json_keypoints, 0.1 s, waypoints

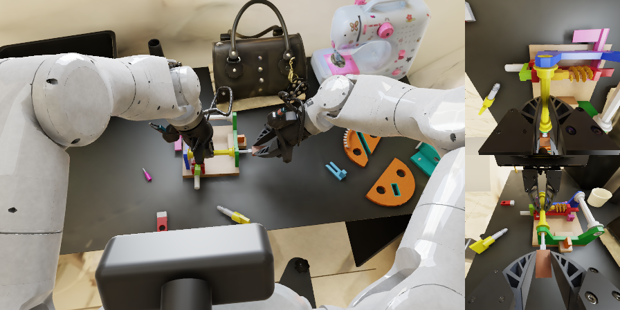R 470 -132 84, 1 70 -71, 100 -2 0, 24. L 472 -7 78, -1 -26 -97, 100 -1 0, 14. Camera 0 -27 856, 51 -4 -86, -7 -100 0
{"right": {"points": [468.5, -215.8, 170.3, 447.9, -131.5, 84.5, 491.8, -132.2, 84.5]}, "left": {"points": [472.8, 23.7, 193.9, 489.0, -7.4, 77.9, 455.4, -7.0, 78.0]}}

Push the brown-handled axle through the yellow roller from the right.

{"right": {"points": [468.1, -208.2, 170.2, 458.8, -123.7, 84.9, 478.8, -123.9, 84.9]}, "left": {"points": [473.5, 23.8, 194.0, 482.7, -7.7, 78.2, 462.7, -7.4, 78.2]}}
